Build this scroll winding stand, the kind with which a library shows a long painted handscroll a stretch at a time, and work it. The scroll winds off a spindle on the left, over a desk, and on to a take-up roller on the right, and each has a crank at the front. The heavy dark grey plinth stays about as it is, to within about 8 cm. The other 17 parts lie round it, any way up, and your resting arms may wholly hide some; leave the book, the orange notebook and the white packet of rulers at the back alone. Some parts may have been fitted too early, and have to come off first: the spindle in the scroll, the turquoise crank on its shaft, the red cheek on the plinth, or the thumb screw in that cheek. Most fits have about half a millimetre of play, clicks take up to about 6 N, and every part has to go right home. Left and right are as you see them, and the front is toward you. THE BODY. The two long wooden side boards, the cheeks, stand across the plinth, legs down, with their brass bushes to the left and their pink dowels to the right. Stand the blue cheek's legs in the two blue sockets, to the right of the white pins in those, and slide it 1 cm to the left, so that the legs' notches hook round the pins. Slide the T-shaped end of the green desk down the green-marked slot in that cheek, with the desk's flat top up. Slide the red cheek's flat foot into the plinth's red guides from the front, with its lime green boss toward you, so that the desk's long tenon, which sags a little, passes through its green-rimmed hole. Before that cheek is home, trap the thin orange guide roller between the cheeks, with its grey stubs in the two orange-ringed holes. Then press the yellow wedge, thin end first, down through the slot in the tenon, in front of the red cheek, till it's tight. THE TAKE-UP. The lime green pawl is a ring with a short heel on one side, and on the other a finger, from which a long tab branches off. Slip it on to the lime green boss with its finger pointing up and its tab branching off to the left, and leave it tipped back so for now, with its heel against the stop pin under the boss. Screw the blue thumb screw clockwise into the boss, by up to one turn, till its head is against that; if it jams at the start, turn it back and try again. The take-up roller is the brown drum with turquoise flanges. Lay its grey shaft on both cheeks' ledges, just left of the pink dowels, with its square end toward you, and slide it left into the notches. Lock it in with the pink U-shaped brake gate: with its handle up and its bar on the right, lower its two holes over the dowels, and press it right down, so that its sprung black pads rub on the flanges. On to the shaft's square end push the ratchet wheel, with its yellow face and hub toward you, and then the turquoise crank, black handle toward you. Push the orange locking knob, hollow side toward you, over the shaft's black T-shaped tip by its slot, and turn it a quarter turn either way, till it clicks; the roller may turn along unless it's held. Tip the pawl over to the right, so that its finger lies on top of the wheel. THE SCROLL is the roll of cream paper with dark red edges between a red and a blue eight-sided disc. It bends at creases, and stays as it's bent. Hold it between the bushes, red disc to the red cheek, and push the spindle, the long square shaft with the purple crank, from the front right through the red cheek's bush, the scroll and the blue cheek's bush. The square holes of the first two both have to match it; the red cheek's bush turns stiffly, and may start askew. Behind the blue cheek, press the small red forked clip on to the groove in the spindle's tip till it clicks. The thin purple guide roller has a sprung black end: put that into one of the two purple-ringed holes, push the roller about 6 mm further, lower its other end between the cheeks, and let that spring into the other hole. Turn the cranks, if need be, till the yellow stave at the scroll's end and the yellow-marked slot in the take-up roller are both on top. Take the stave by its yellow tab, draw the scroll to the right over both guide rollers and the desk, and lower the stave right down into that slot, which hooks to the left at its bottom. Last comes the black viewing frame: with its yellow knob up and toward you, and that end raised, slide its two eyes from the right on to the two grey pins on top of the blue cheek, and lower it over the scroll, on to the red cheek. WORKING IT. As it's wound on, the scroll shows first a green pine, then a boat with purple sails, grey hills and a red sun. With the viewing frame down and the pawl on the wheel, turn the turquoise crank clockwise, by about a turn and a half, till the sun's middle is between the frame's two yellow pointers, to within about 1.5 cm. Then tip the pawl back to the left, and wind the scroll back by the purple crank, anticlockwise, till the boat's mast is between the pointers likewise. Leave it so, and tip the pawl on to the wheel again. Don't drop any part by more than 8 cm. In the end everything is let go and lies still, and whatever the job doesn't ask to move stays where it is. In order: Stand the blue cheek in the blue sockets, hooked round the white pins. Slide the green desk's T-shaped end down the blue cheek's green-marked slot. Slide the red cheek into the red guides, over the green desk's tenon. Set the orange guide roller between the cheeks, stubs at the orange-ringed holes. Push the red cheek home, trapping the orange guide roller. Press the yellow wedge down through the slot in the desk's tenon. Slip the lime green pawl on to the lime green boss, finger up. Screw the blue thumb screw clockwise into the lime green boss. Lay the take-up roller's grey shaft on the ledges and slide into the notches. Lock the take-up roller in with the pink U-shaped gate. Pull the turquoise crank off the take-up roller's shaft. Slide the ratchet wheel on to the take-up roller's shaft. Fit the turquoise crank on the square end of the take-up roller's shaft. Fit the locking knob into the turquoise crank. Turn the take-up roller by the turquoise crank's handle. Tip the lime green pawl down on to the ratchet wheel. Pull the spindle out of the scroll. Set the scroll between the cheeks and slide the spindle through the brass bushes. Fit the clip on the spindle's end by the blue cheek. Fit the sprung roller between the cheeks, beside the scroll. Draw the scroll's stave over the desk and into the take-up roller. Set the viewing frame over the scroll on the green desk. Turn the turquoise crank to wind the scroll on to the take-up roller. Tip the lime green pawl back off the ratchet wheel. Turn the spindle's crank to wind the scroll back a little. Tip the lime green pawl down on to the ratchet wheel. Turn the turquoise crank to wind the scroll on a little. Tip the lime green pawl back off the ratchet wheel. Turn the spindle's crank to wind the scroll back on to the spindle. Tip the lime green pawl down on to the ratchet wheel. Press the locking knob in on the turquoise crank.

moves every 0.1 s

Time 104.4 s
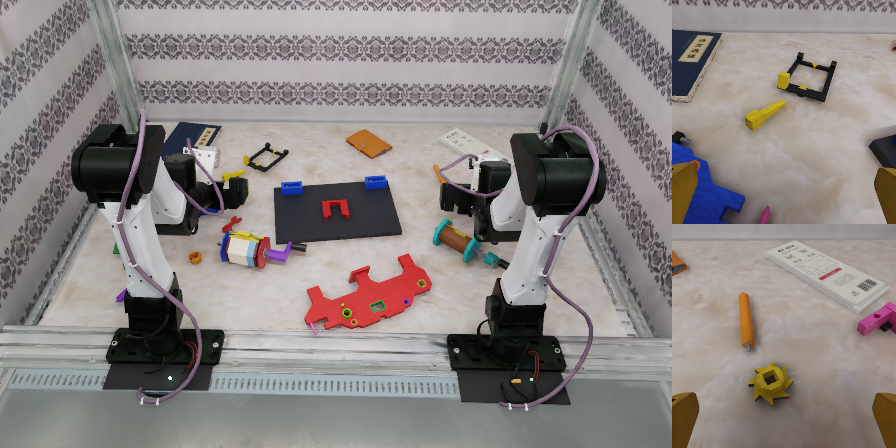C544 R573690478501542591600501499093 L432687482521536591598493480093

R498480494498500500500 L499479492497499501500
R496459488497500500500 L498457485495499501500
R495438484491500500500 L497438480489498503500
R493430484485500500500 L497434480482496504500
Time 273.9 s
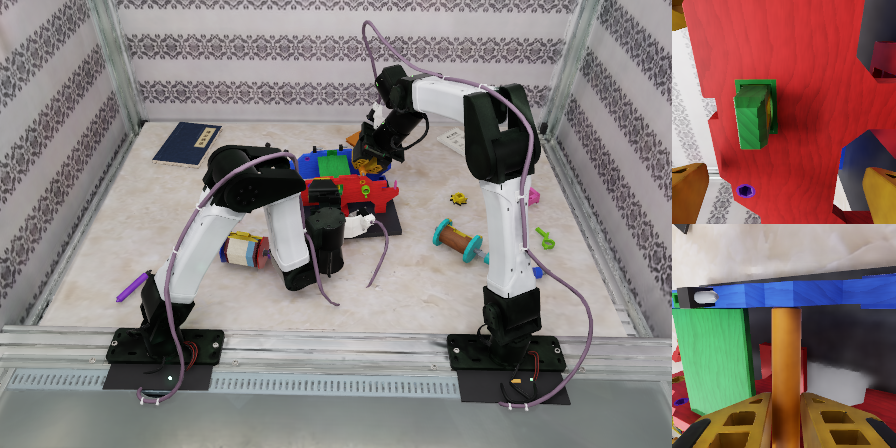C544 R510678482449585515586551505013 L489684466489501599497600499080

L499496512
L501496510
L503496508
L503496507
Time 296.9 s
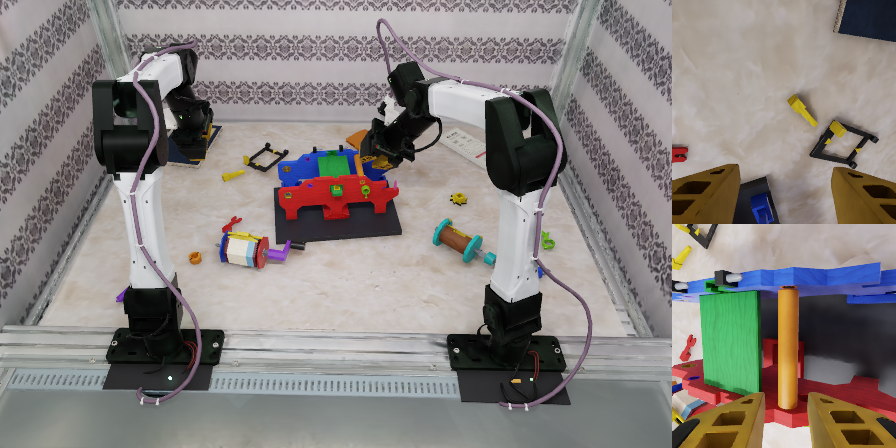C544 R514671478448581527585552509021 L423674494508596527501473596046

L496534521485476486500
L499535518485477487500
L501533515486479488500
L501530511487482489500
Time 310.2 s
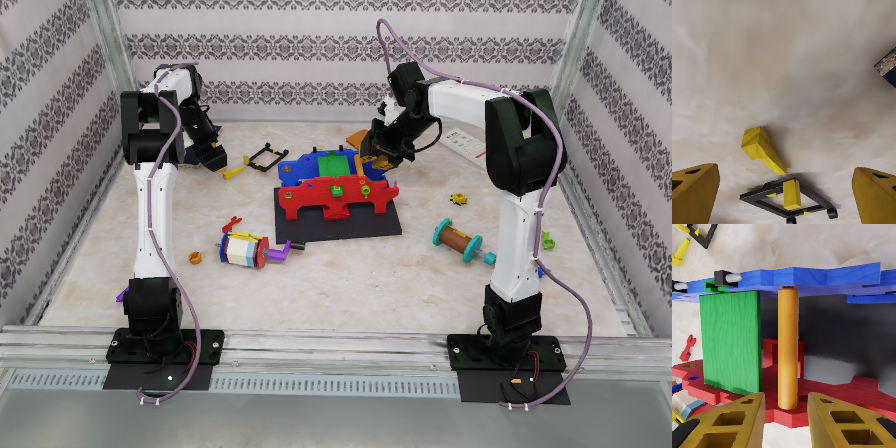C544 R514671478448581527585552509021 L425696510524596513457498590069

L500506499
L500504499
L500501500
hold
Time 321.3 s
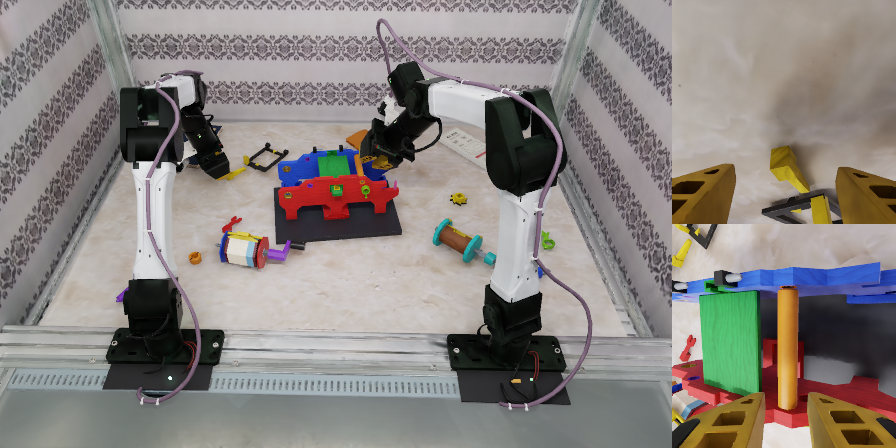C544 R514671478448581527585552509021 L427699505523597512457499590051

L507509503
L508508503501498499500
L507507503
L507509502
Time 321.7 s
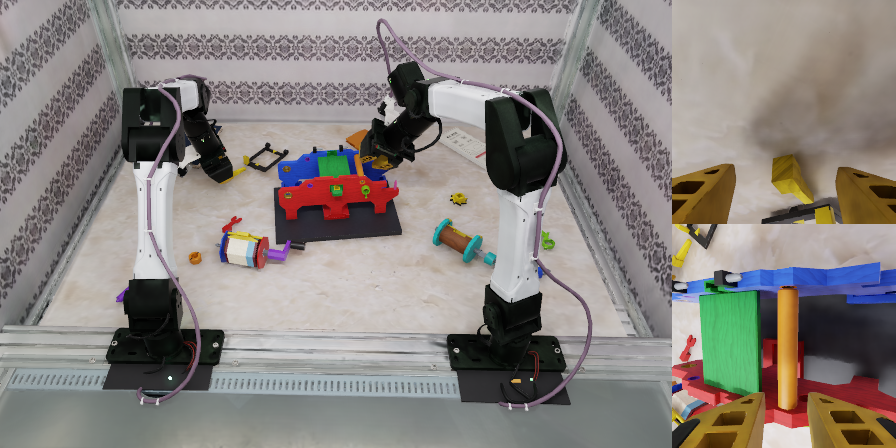C544 R514671478448581527585552509021 L428701505523596512456499590051

L506508502
L505506502
L504504501
L503503500
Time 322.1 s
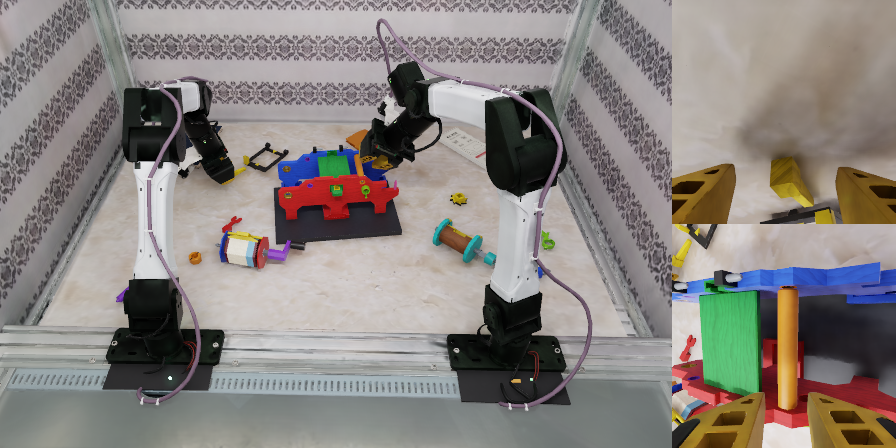C544 R514671478448581527585552509021 L429702505523596513456498590051

L503504500
L503504499
L502503499
L501503499
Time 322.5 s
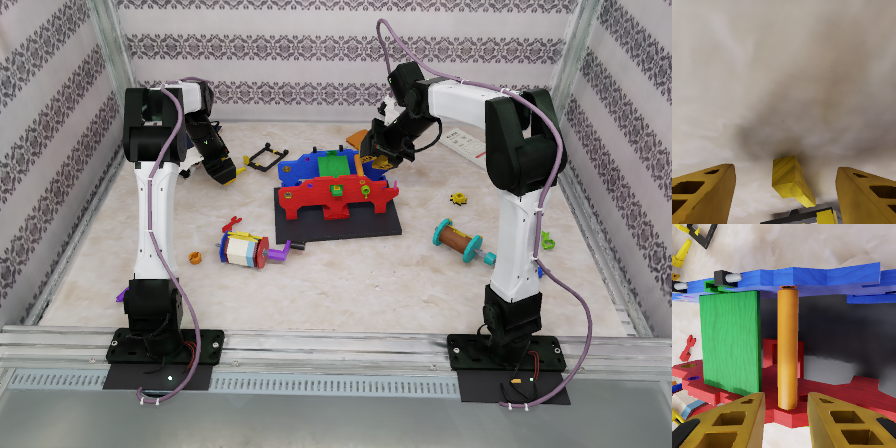C544 R514671478448581527585552509021 L430703505523596513455498590051

L500502500
L500502500
hold
L500502500
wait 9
L498502504500500500490
L497502507500500500490
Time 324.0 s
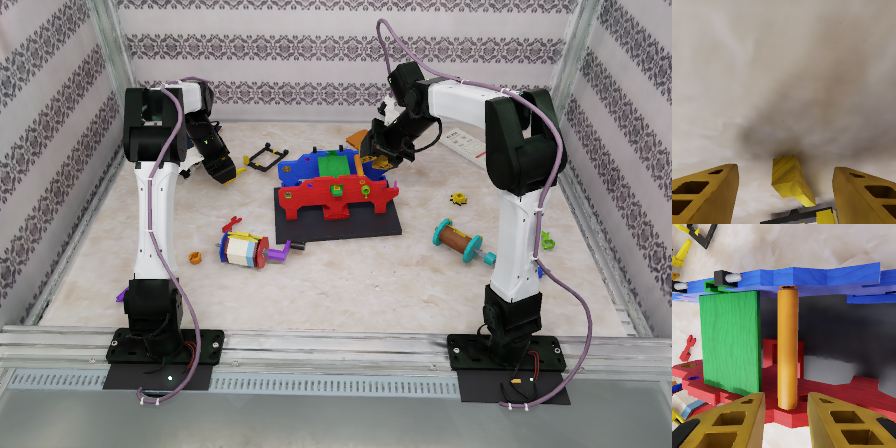C544 R514671478448581527585552509021 L430702506523596514455498589045

L497503509499500500494
L496505506
L495506502497500500490
L494506500496500500490
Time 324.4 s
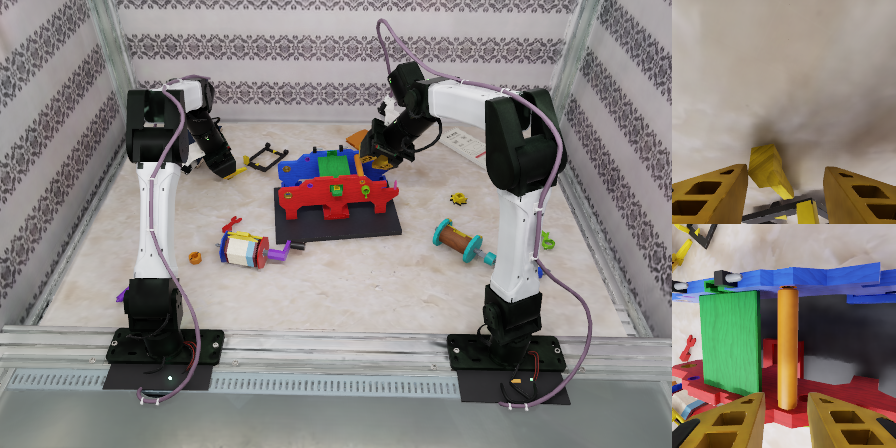C544 R514671478448581527585552509021 L430702510523596516455496589035

L494505501496500500494
L495505500496500500467
L495506496496500500467
L495506494496500500488
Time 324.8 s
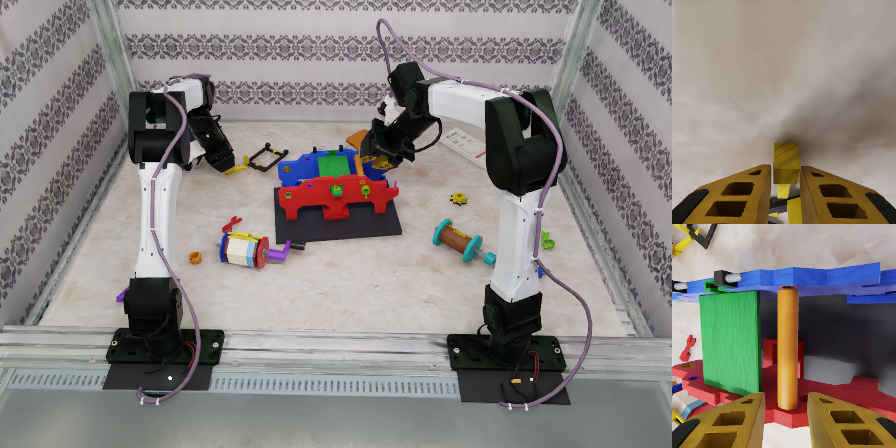C544 R514671478448581527585552509021 L430702512523596516455496589012

L495506494496500500489
L495506494496500500489
L495506494496500500489
L495506494497500500490
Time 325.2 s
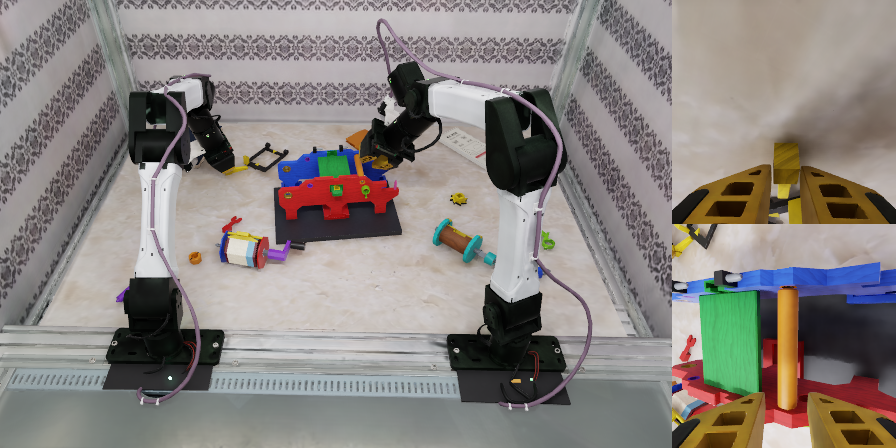C544 R514671478448581527585552509021 L430702511523596515455496589012

L495506494497500500490
L495506495
L496506495
L498506496
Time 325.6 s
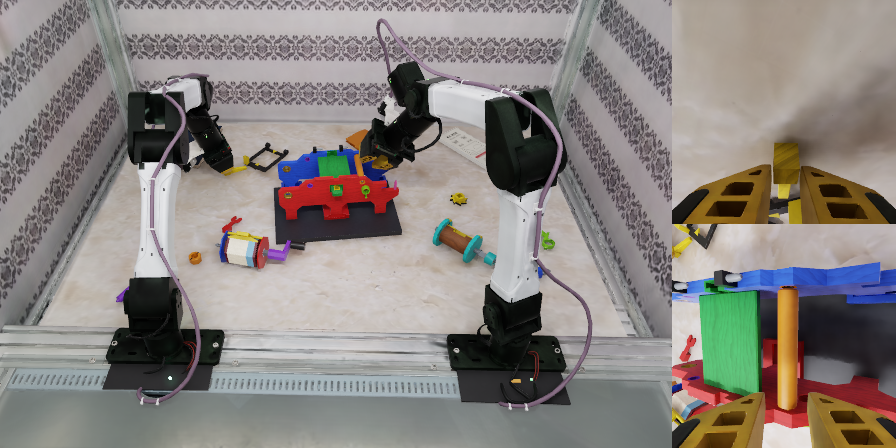C544 R514671478448581527585552509021 L429702511524596515456497590012

L499506496
L499505496
L499505496
R507488496505497500500 L499503496
R513475492510494501500 L499501496
R517468489513492501500 L499499496
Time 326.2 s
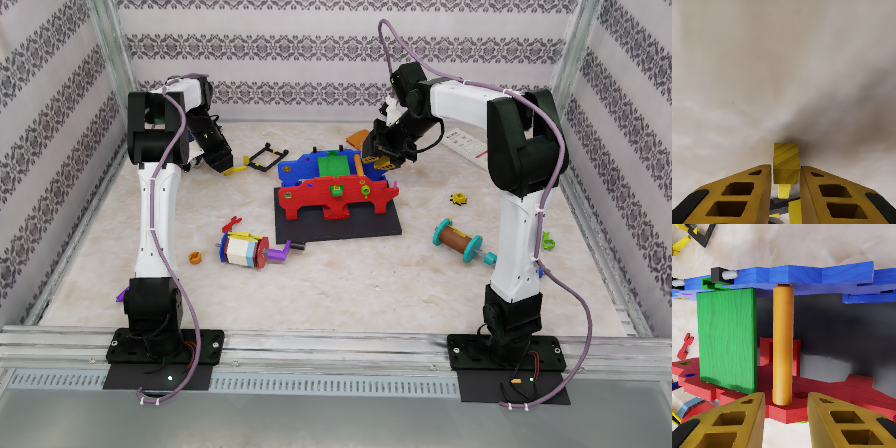C544 R516670478448581528585551512021 L429702511524596515456497590012

R522460485519489502500 L499497496
R524460481522485503500 L499494496
R526467478524483503500 L499491498
R525469480526481504500 L500488499
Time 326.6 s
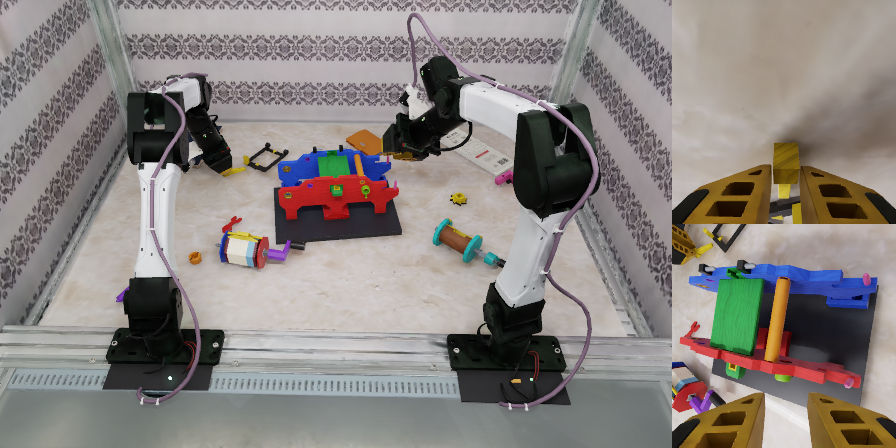C544 R526661472444575536583549527021 L429702510524596512455500589012

R523472481527480504500 L501486500
R521472482529479504500 L501483501
R520475481529479504500 L502481504
R519476481530478504500 L502478507504500501490
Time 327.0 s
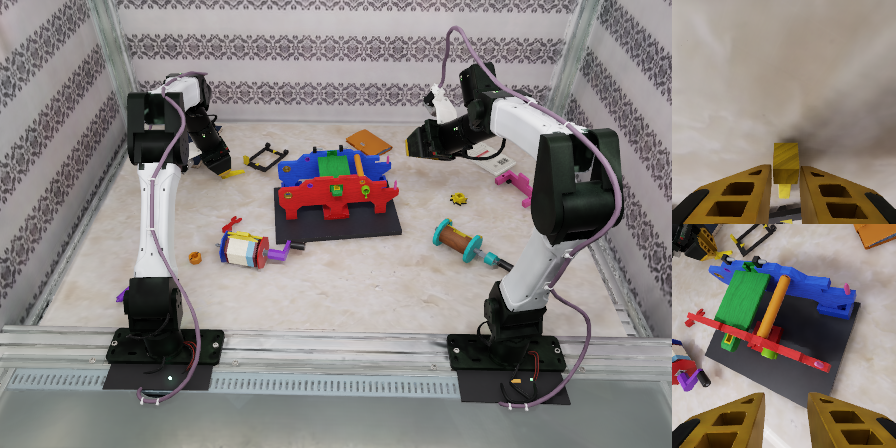C544 R536656467437564543577543548021 L428701507524597508455504589012

R518479480530478504500 L502474510506500501490
R518481479531477504500 L502472511507500500490
R517484477531477503500 L503471510507500500490
R517486477532477503500 L504469510507500500490
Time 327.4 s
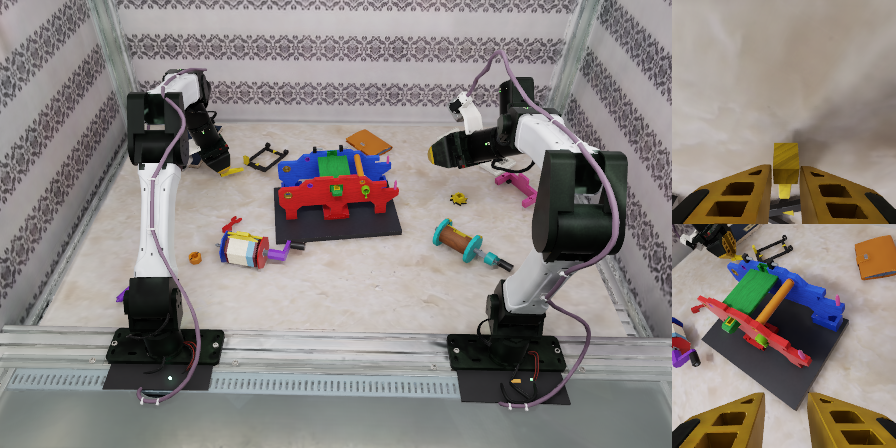C544 R546655462429552547568531567021 L428699507524597507455505589012

R517489476532477503500 L506466509508502502490
R517493474531477504500 L508463507509504503490
R515503472530477504500 L514460502511508507490
R513515470527477504500 L520454500514511510490
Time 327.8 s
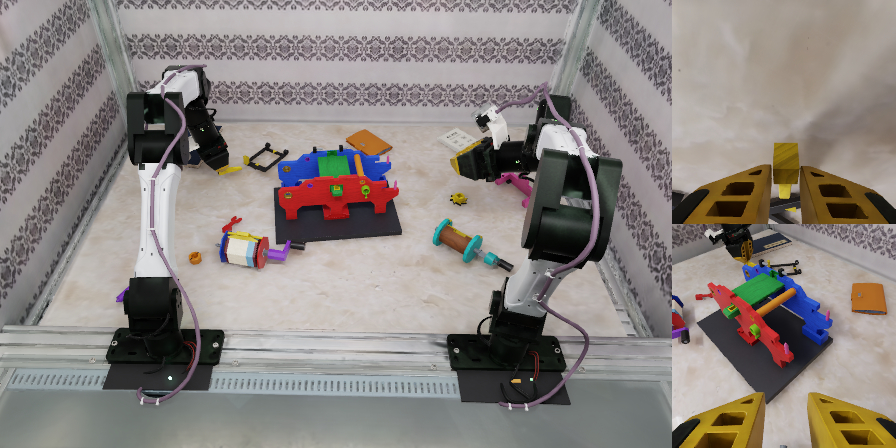C544 R556655458422540548556510582021 L428698506520598505457504590012

R505517475520480505500 L521453501515510509490
R497509480513486505500 L527443500519513511490
R491497483509490505500 L528438501522515513490
R490492486506494506500 L529436499524518516490
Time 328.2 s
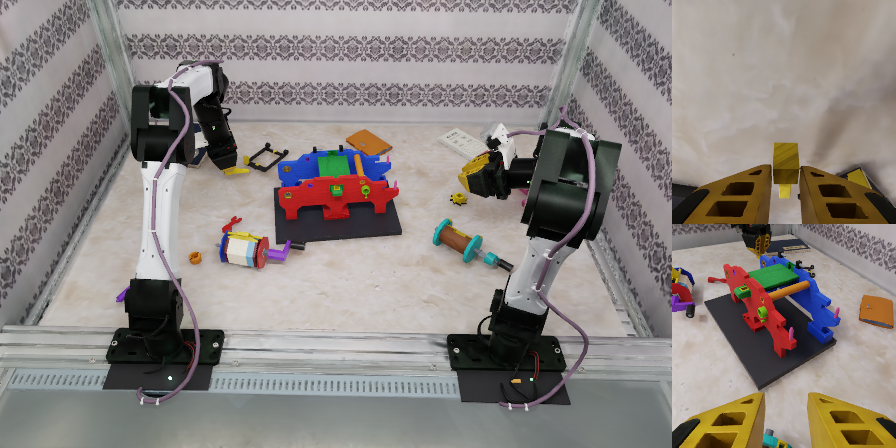C544 R558660455417535543546498589021 L434692499510599505469498595012

R491492489503496506500 L532435500526519517490
R492493491501497507500 L532437501527519517490
R492494491500497507500 L530439501527519517490
R494495492499498506500 L528440501527518516490
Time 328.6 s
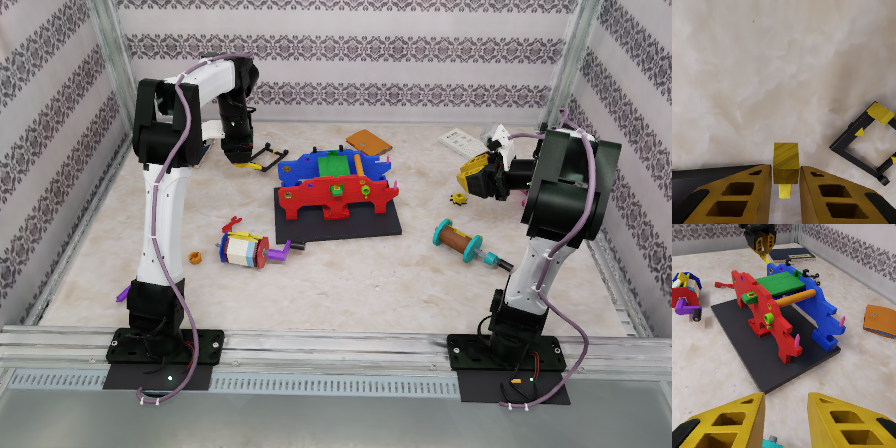C544 R557659453415531542543497590021 L444682494495599515491485598012

R496496494499499504500 L528440501527518516490
R498498496 L528441500527518516490
R499499498 L529441499527518516490
L530443499527518515490
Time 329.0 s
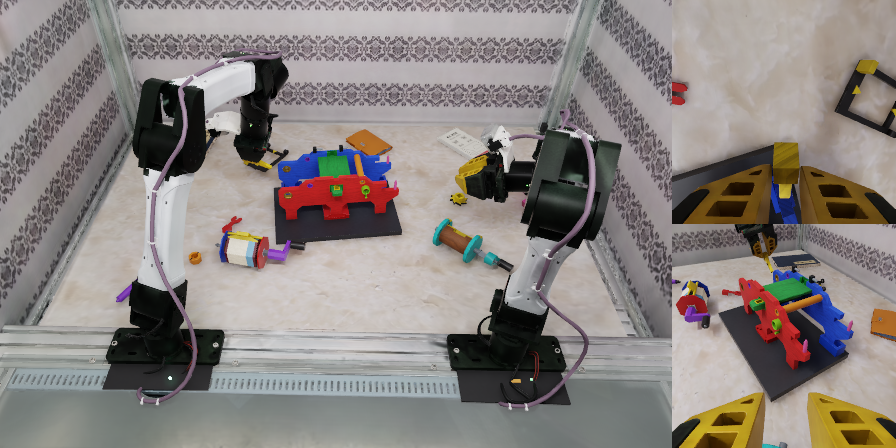C544 R556659452413529541542500591021 L452675488482595527515476596012

L530443498526518514490
L529444498526518514490
L529445497527518513490
L529446495527518513490
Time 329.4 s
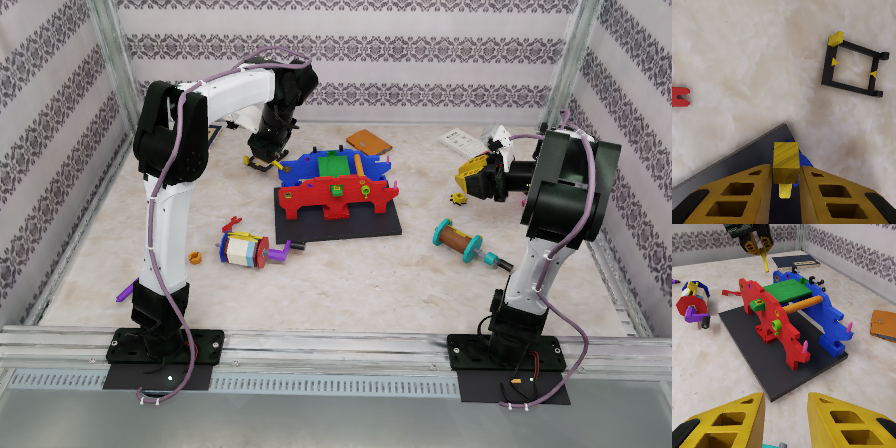C544 R556658452413529541542499591021 L460670483473587541540472587012

L530446495527518512490
L531446495527518511490
L531448495527518511490
L531449494526518510490
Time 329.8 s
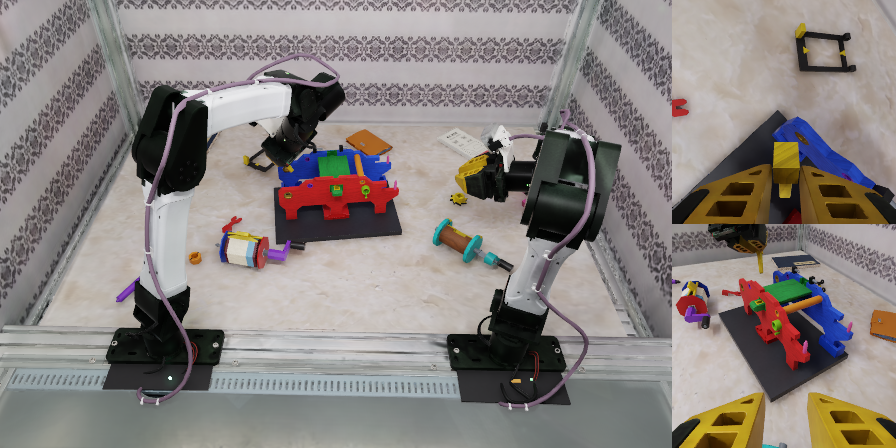C544 R556658452413529541542499591021 L468666478468577555563473573012

L532450493526517510490
L532451492526517509490
L533452491526517508490
L532452490526518507490
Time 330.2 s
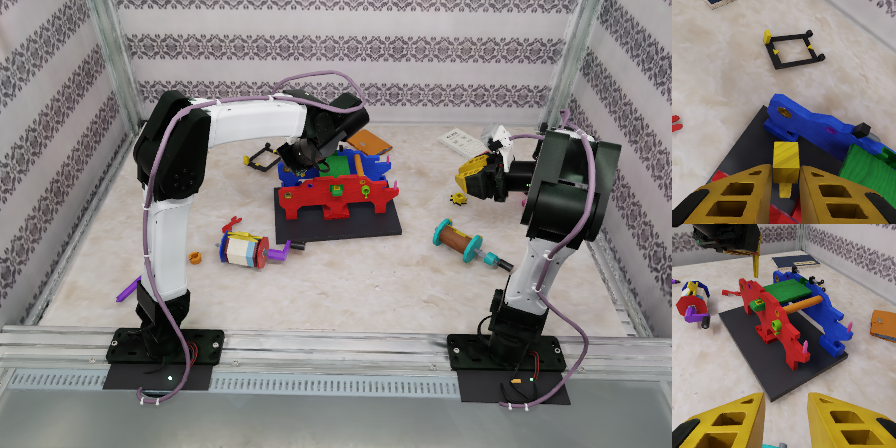C544 R556658452413529541542499591021 L477664472468565569581481555012

L533452490526518507490
L533452489526518506490
L535452489525517505490
L535453488525517504490
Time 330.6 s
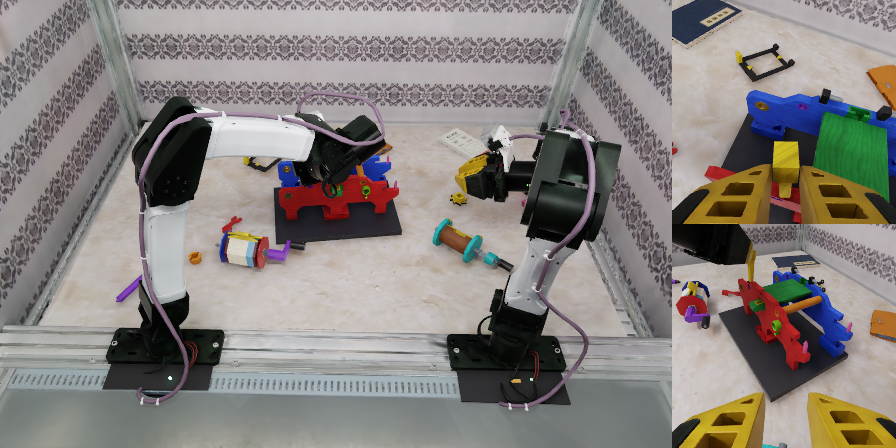C544 R556658452413529541542499591021 L484663468472551581593494535012

L537453487524517503490
L532456490520514496490
L534457490518514493490
L530457491517512493490
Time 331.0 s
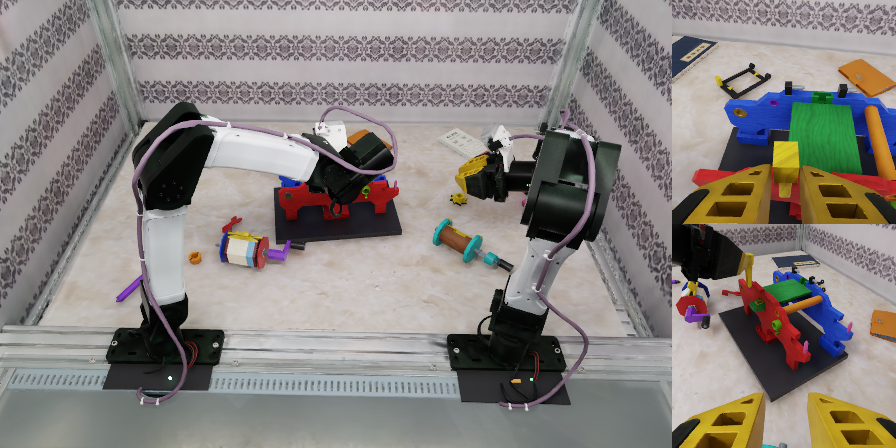C544 R556658452413529541542499591021 L491663464480541589598505519012

L525457491517511494490
L520455492516508491490
L515458495515505488490
L511460498513502485490
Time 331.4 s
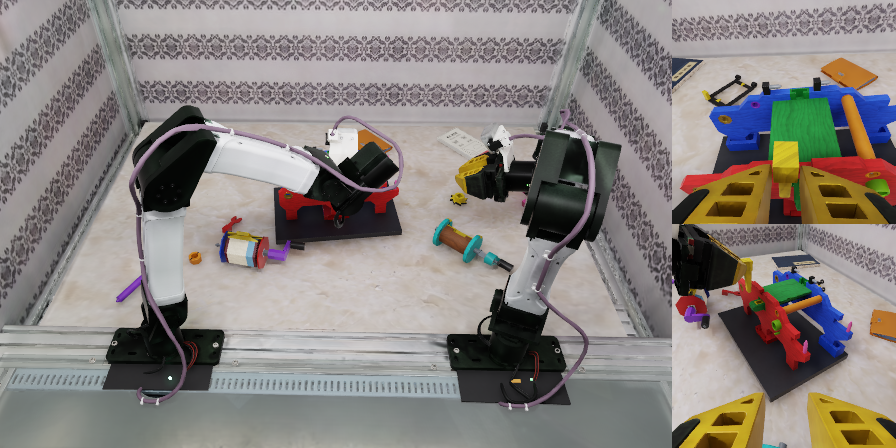C544 R556658452413529541543499591021 L495664463486536592599512510012

L509464499512501484490
L509466498512501484490
L509468498511501485490
L509470498511500485490
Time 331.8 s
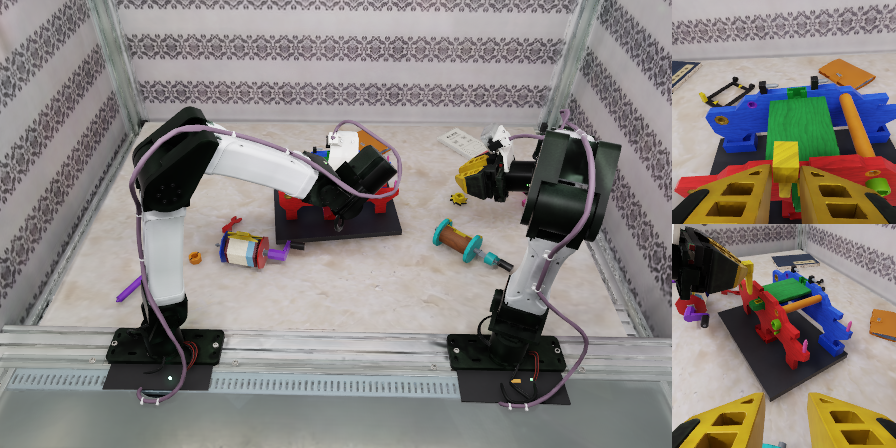C544 R556658452414529541543499590021 L496665463487535593599512509012

L509467498511500484490
L508467498510500485490
L508468498510500485490
L508467498509500485490
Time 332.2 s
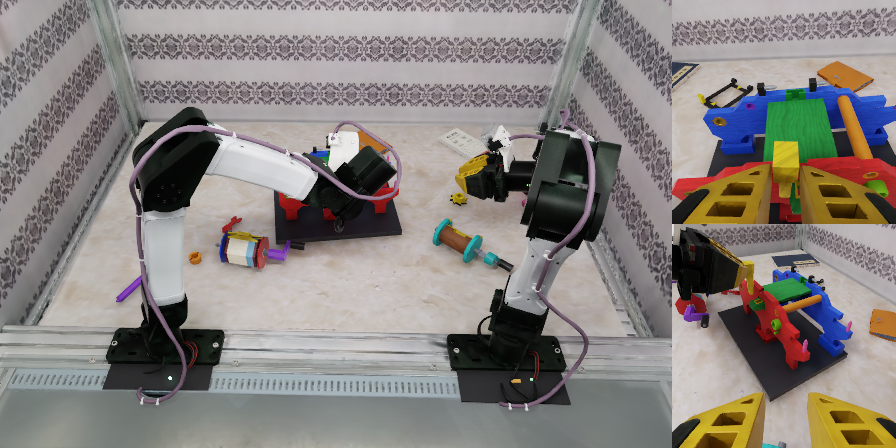C544 R556658452414529541543499590021 L496665463488534593599511509012

L508467497509500485490
L508467497509500486490
L507468497508500486490
L505472499507500488490
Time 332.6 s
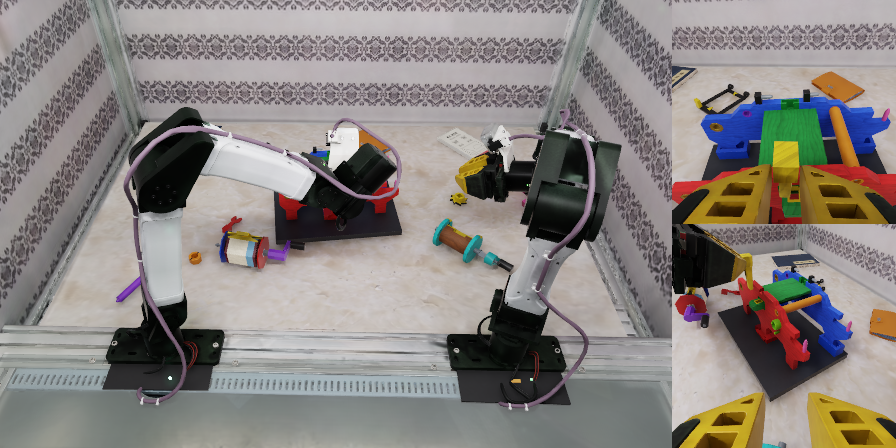C544 R556658452414529541543499590021 L497660462490530595599505509012

L504480500505500490490
L503491501503500494490
L503499501
L502502500
